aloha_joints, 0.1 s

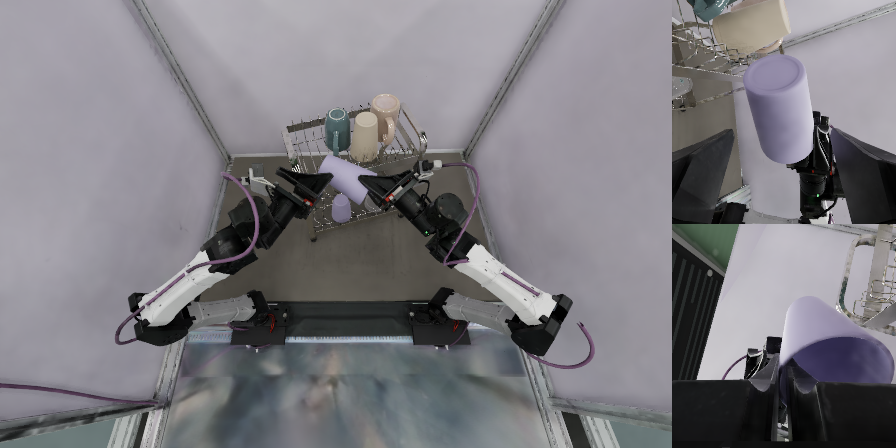R joints 46 54 57 13 2 82, 225 -40 477, 69 67 26, 27 10 -96, 5. L joints -58 54 74 -20 -29 -70, 216 64 464, 87 -49 -2, -16 -31 94, 92. Camera -167 12 965, 49 3 -87, 0 -100 -3
[-1.011, 0.947, 1.287, -0.348, -0.500, -1.221, 1.00, 0.801, 0.944, 1.002, 0.218, 0.027, 1.427, 0.06]

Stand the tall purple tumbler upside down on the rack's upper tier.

[-0.896, 0.982, 1.267, -0.272, -0.329, -1.305, 1.00, 0.801, 0.944, 1.002, 0.218, 0.027, 1.427, 0.00]
